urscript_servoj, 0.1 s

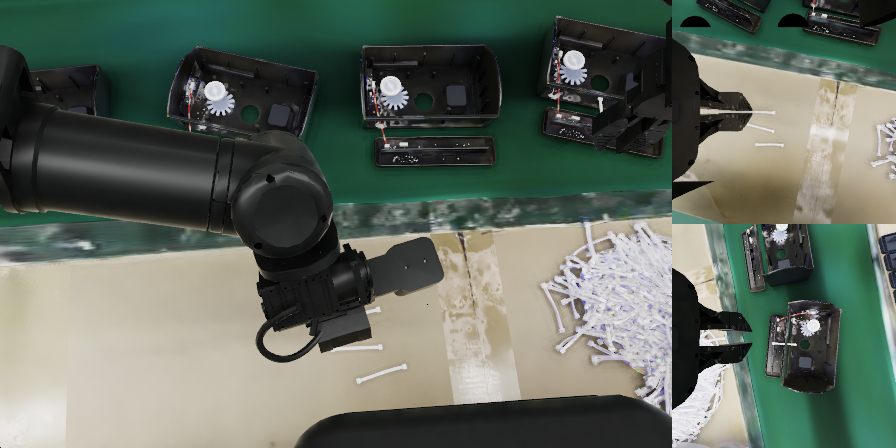R joints -95 -68 108 -94 -157 46 -61, 418 -351 86, 0 0 -100, -21 -98 0, 20. L joints -93 26 -109 -122 134 64 52, 211 40 52, 0 1 -100, -98 -21 0, 4. Camera 149 43 778, 25 -2 -97, -8 -100 0
servoj([-1.6637, -1.1928, 1.8909, -1.6343, -2.7465, 0.8060, -1.0587]) # right
rq_move(207) # right
servoj([-1.6206, 0.4533, -1.8962, -2.1269, 2.3463, 1.1148, 0.9109]) # left
rq_move(246) # left

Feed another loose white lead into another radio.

servoj([-1.6679, -1.2024, 1.8855, -1.7592, -2.6938, 0.8360, -1.0524]) # right
rq_move(204) # right
servoj([-1.6458, 0.5146, -1.8977, -2.1268, 2.3787, 1.0959, 0.9250]) # left
rq_move(255) # left
